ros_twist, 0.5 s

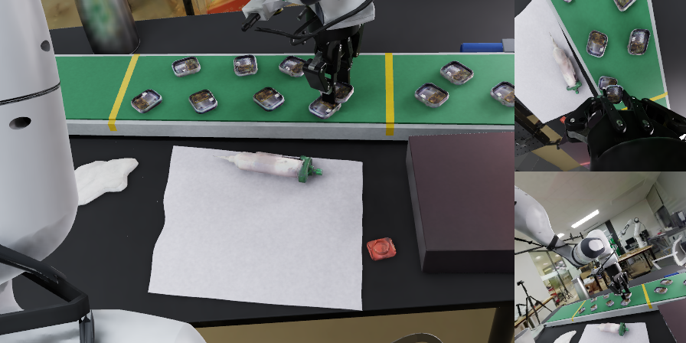R 593 -188 89, -2 -2 -100, 88 -48 -1, 39. Camera -123 -204 748, 63 14 -76, 9 -99 -11

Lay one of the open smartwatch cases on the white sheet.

twist: {linear: {x: -0.071, y: 0.121, z: -0.008}, angular: {x: 0.02, y: 0.00, z: 0.26}}
gripper: {position: 0.000}
